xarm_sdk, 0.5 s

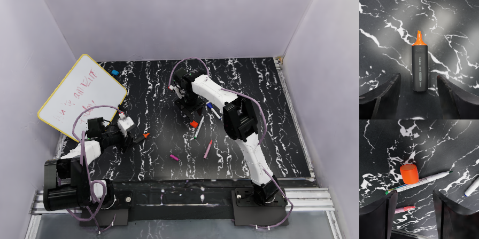R 367 -54 60, 5 2 -100, 67 -74 2, 51. L 256 226 52, 48 -70 -53, -82 -57 0, 50. Camera -192 24 970, 51 -1 -86, -1 -100 0
right.set_servo_cartesian([366.8, -54.3, 59.6, 178.9, -3.0, 42.0])
right.set_gripper_position(411)
left.set_servo_cartesian([255.7, 225.6, 52.5, -179.9, -57.9, -55.3])
left.set_gripper_position(403)

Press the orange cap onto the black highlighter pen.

right.set_servo_cartesian([360.7, -49.7, 47.0, 179.7, 0.0, 45.3])
right.set_gripper_position(401)
left.set_servo_cartesian([255.6, 224.8, 53.6, -179.8, -58.4, -55.9])
left.set_gripper_position(402)
